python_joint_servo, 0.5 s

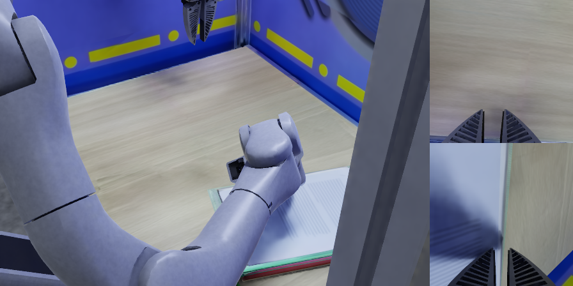R joints -40 -45 -31 -112 -67 30 46, 518 -50 41, 48 46 -75, 12 81 58, 16. L joints -76 48 146 -98 -37 41 -59, 503 371 178, -3 13 -99, -99 -17 0, 22. Camera -5 -750 788, 35 71 -61, 90 -44 0
right.servo_j([-0.698, -0.779, -0.534, -1.957, -1.166, 0.517, 0.801])
right.gripper.move(0.016)
left.servo_j([-1.322, 0.839, 2.546, -1.704, -0.645, 0.713, -1.034])
left.gripper.move(0.022)

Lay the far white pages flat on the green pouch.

right.servo_j([-0.672, -0.820, -0.481, -1.994, -1.027, 0.550, 0.862])
right.gripper.move(0.015)
left.gripper.move(0.024)
